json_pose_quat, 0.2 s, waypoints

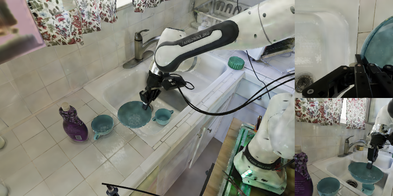R 501 109 122, 11 43 -90, 19 88 44, 3. Camera 206 568 761, 36 -58 -73, -85 -52 0
{"arm": {"position": [0.501, 0.109, 0.122], "rotation": [0.033, 0.104, 0.968, 0.226], "gripper": 0.003}}

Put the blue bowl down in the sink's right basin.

{"arm": {"position": [0.491, 0.063, 0.133], "rotation": [0.018, 0.104, 0.971, 0.217], "gripper": 0.000}}
